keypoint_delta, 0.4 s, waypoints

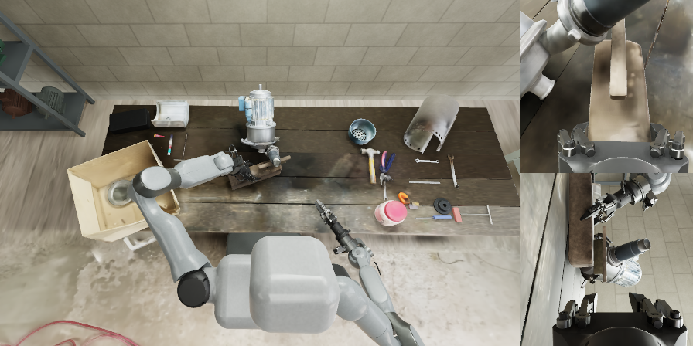R 262 1159 271, -56 -2 83, 1 -100 -1, 46. L -31 1231 453, 54 82 19, 34 -1 -94, 76. Camera 1278, -1 94 34, 100 1 0

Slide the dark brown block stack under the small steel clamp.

R500500500 L500505502493500517505499484
